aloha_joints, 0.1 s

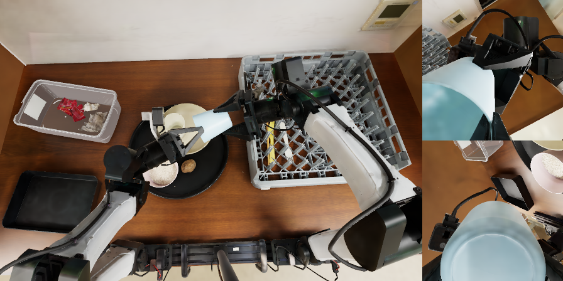R joints 14 96 81 -46 -63 66, 325 -10 278, -1 92 -39, -55 -33 -76, 63. L joints -11 76 25 62 53 -67, 293 51 290, 41 -90 12, -50 -11 86, 4. Camera 69 27 794, 37 -1 -93, -4 -100 0
[-0.193, 1.327, 0.434, 1.077, 0.923, -1.174, 0.04, 0.243, 1.667, 1.409, -0.799, -1.101, 1.151, 0.68]

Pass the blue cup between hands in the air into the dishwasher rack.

[-0.192, 1.327, 0.434, 1.077, 0.923, -1.174, 0.28, 0.241, 1.667, 1.408, -0.797, -1.080, 1.158, 0.47]
